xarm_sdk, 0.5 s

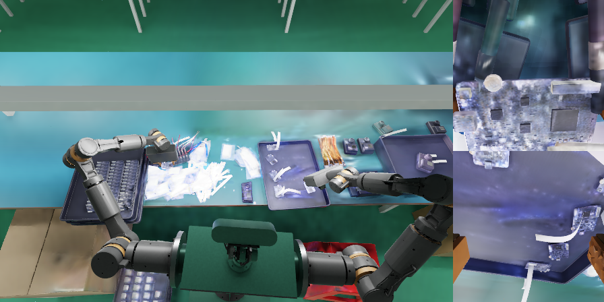R 403 -335 151, 35 18 -92, -45 89 0, 57. L 496 388 18, 0 0 -100, 19 -98 0, 61. Camera -92 40 1170, 51 2 -86, 6 -100 1
right.set_servo_cartesian([402.8, -335.2, 151.5, 179.7, 23.5, -153.4])
right.set_gripper_position(675)
left.set_servo_cartesian([495.8, 388.3, 17.9, 179.8, 0.2, 10.7])
left.set_gripper_position(722)

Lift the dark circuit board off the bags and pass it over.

right.set_servo_cartesian([405.2, -296.3, 152.9, 179.7, 24.6, -152.1])
right.set_gripper_position(674)
left.set_servo_cartesian([494.0, 372.0, 36.9, 180.0, 0.4, 12.3])
left.set_gripper_position(557)
